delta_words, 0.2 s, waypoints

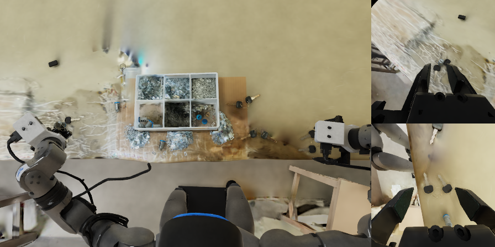R 307 671 89, -41 91 4, 16 3 99, 80. L -405 639 129, -45 71 54, 77 0 64, 30. Camera 701, -6 97 21, 100 6 0

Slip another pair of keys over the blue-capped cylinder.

R right 2 up 3 away 2 tipaway 1 cw 1 tipleft 1 L down 1 tipaway 0 close 1
